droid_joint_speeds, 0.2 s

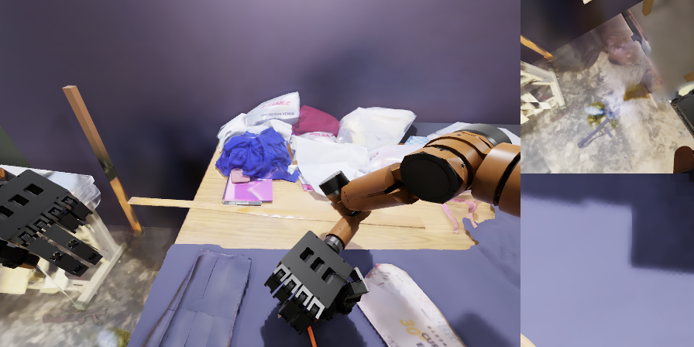R joints -10 94 89 38 -101 -107 21, 309 -94 13, -9 12 -99, 20 -97 -13, 17, tips -95 -81 141, -83 -95 139, -58 -111 139, -37 -90 42, -19 -109 35. L joints -71 -31 -138 95 -151 -109 -99, 398 471 138, 2 11 -99, 22 -97 -11, 101, tips -97 62 158, -140 167 148, -116 190 146, -37 90 42, -18 109 35. Torso joints 611. Base. Camera 92 0 601, 80 -1 -60, -1 -100 0

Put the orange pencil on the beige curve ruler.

[-0.03, -0.05, 0.23, -0.03, -0.25, 0.13, 0.05, 0.89, 0.000, 0.000, 0.000, 0.000, 0.000, 0.000, 0.000, 0.000, 0.000, 0.000, 0.000, 0.000, 0.000, 0.000, 0.000, 0.00, 0.00, 0.00, 0.00, 0.00, 0.00, 0.00, 0.34, 0.000, 0.000, 0.000, 0.000, 0.000, 0.000, 0.000, 0.000, 0.000, 0.000, 0.000, 0.000, 0.000, 0.000, 0.000, 0.000, 0.000, 0.000, 0.00]
